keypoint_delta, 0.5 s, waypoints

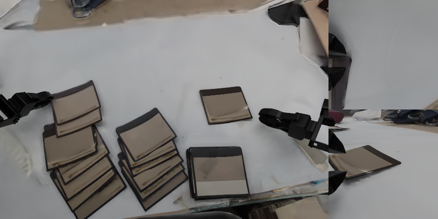R 370 660 310, -72 44 55, 38 90 -21, 29. L -480 694 404, 26 71 65, 68 -61 40, 21. Camera 720, 0 89 45, 100 0 0

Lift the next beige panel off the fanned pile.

R500500500499496501502504499 L500511506491508494509491505
